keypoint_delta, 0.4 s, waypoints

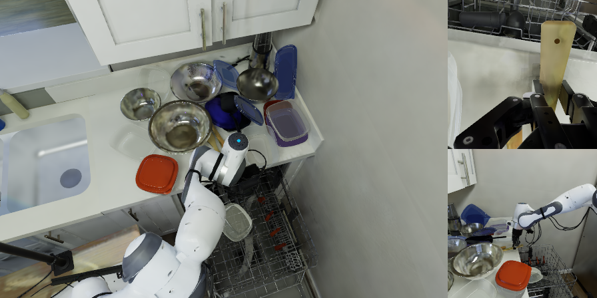R 27 1158 513, -8 98 16, -90 -1 -43, 23. Camera 1187, 1 89 46, 100 -1 0

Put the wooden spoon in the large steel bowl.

R519467363485502481526502502
